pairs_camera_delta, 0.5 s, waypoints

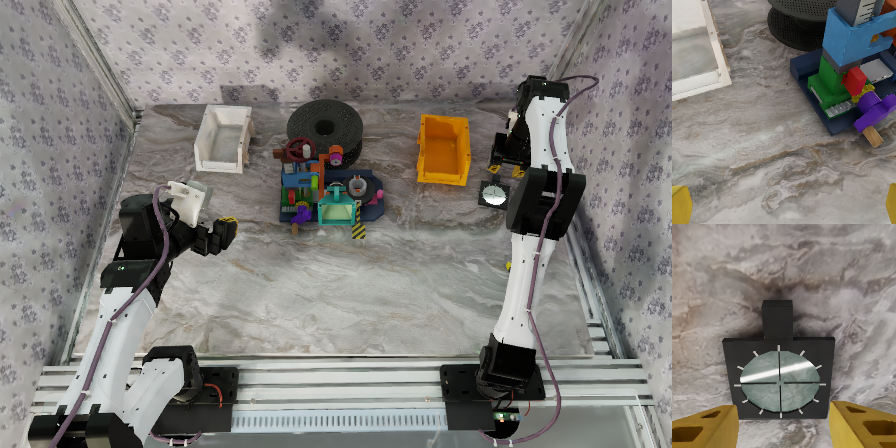R 408 -129 1070, 1 49 87, 96 23 -14, 37. L -248 -20 884, 35 -42 84, 91 35 -20, 80. Camera 947, -1 -49 -87

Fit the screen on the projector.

R: position x=+0 y=-9 z=+17 rotation rx=+3.4 ry=+0.8 rz=-0.5 grip=+1 | L: position x=+1 y=+1 z=+0 rotation rx=-0.1 ry=-0.3 rz=-0.3 grip=+1
